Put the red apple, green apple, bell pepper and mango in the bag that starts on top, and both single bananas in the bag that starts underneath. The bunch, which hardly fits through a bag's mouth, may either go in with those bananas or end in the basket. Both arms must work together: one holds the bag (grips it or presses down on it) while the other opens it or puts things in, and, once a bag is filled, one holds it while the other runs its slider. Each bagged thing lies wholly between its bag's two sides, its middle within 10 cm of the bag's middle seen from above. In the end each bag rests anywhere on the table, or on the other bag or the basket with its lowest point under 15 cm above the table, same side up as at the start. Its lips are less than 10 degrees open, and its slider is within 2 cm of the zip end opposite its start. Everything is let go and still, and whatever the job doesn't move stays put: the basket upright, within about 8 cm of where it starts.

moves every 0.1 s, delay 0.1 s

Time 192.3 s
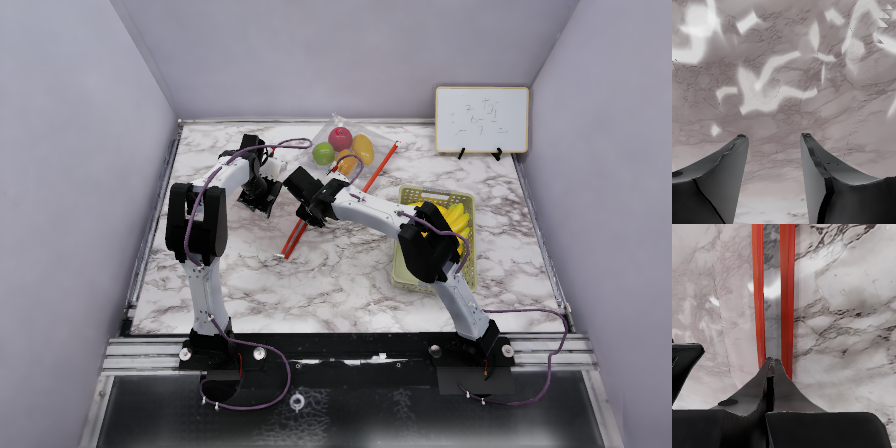C561 R485731382486581557582542461000 L449737391513597520588498453041

R490498506512497522500 L501509501
R489494506512497522500 L501509500
R490493505512498522500 L501509501
R491493504511499521500 L501509501
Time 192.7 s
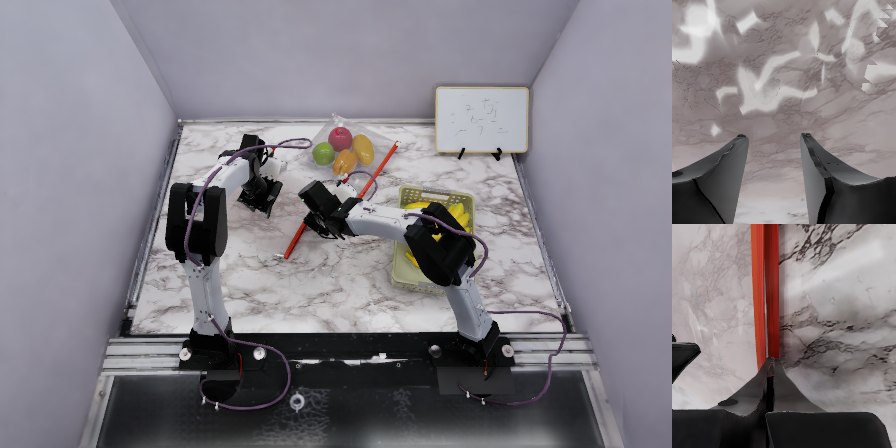C561 R486735382475574562576555465000 L449737391513597520588498453041

R488491506511499521500 L501509501
R485488507510499520500 L501509501
R487491506508499518500 L501509500
R490497503505500515500 L501509500
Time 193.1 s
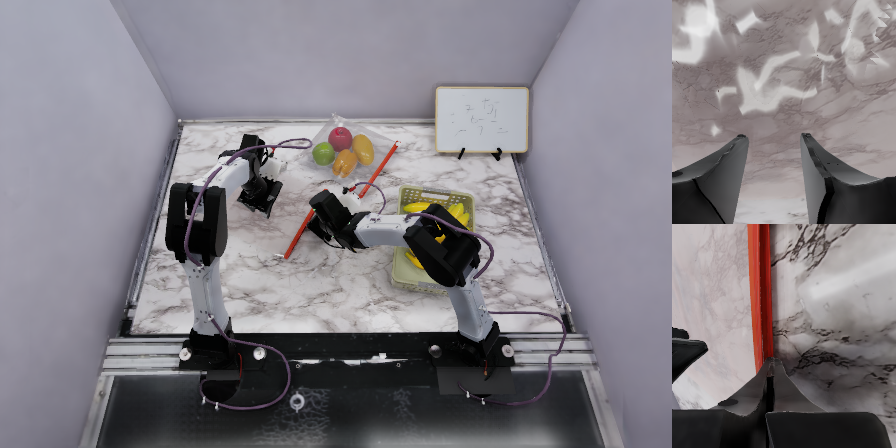C561 R482733383461562568563572471000 L449737391513597520588498453041

R498508500501501506500 L501509500
R500515500 L501509500
R497515503498501496500 L501509500
R494516505498501495500 L501509501
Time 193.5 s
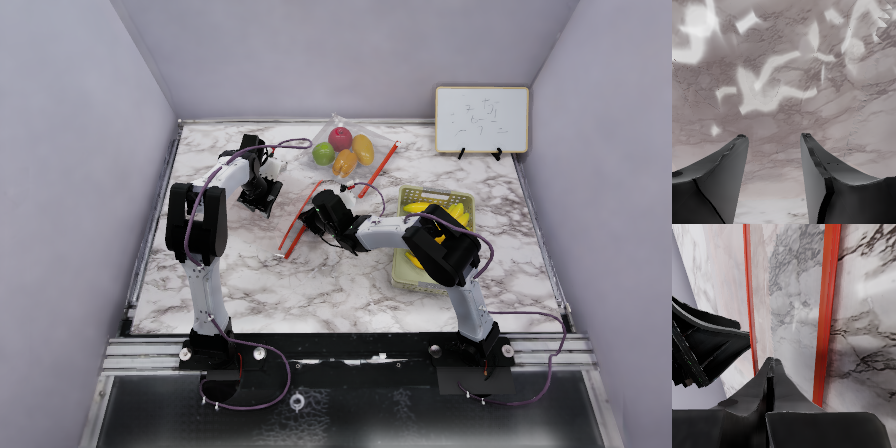C561 R477728385453552571552582474000 L449737391513597520588498453041

R497517501493501486500 L501488499503499497500
R501520496487502477500 L501466497506500497500
R504522494485501473500 L502449501522501493500
R509528492485502471500 L503434506538501489500
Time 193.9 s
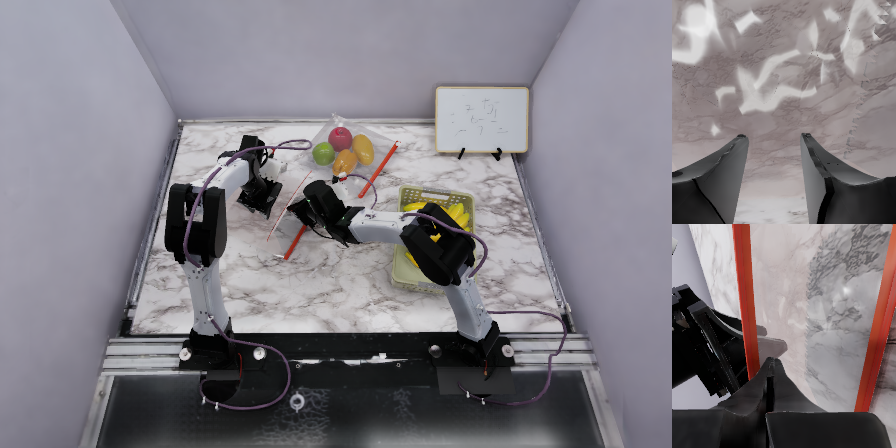C561 R470720389453554570553581473000 L448737387512598517588497452041

R509534495488501472500 L505420511555502485500
R506534498491501474500 L508405527569503482500
R514546494486490483500 L508398535576504482500
R523558488480480491500 L507397532576506483500
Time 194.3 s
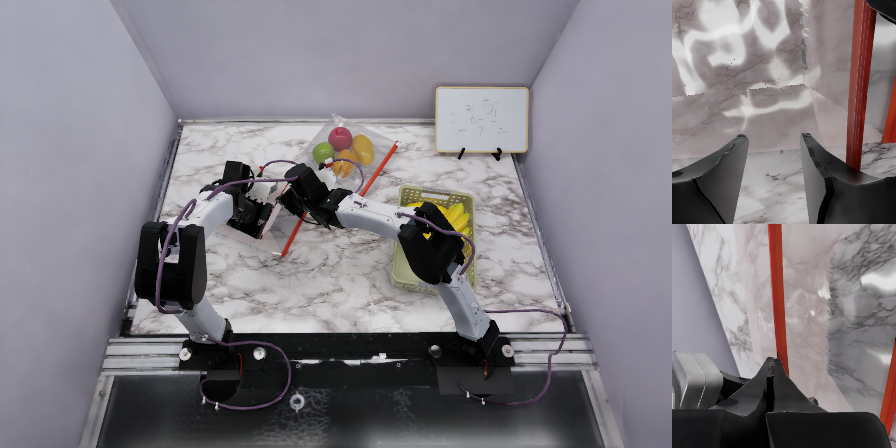C561 R464716390453560565558576472000 L446728370522585547588504453041

R532569487479480492500 L507407524569506486500
R536573493482486491500 L508413516563506489500
R531571492487492489500 L515423514554504492500
R522568485489493488500 L521431511546501494500
